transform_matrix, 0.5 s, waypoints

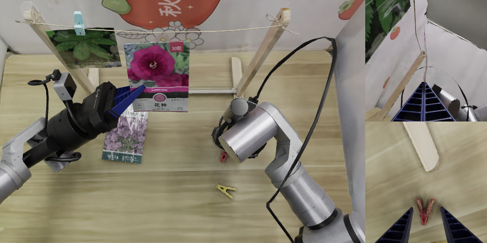R 334 -212 34, 10 -1 -100, -44 -90 -4, 47. L 425 -3 334, 28 -80 53, -84 6 53, 2. Camera 215 -70 954, 21 -2 -98, -7 -100 0
right matrix: 0.892 -0.441 0.099 0.334 -0.443 -0.897 -0.006 -0.212 0.091 -0.038 -0.995 0.034; gripper: 0.047
left matrix: 0.459 -0.843 0.280 0.425 0.595 0.057 -0.801 -0.003 0.660 0.534 0.528 0.334; gripper: 0.002

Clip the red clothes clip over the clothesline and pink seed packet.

right matrix: 0.869 -0.488 0.075 0.337 -0.486 -0.873 -0.049 -0.210 0.089 0.006 -0.996 0.033; gripper: 0.048
left matrix: 0.442 -0.863 0.245 0.434 0.600 0.081 -0.796 -0.004 0.666 0.499 0.554 0.347; gripper: 0.000
